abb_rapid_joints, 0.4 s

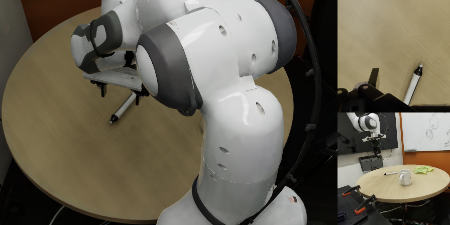R joints 9 5 13 -135 6 140 33, 462 207 210, -4 8 -100, 28 96 7, 88. Camera -371 120 1168, 63 -3 -77, -5 -100 0
MoveAbsJ [9.5,4.7,12.9,-135.2,6.1,139.9,33.3], vmax, fine, tool0;
g_MoveTo 87.7;

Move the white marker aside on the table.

MoveAbsJ [10.4,16.7,10.7,-124.7,-1.4,141.4,46.8], vmax, fine, tool0;
